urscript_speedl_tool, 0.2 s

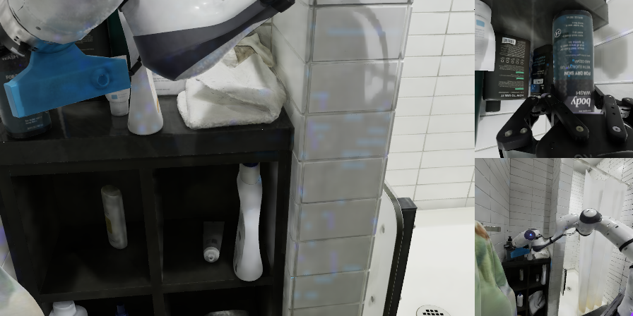R -309 192 665, -57 44 69, -77 1 -64, 59. Camera 599, 0 47 88, 100 0 0

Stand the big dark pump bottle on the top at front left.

speedl(in_tool([0.001, 0.000, -0.002, 0.00, 0.01, 0.01]), a=5)
rq_move(199)
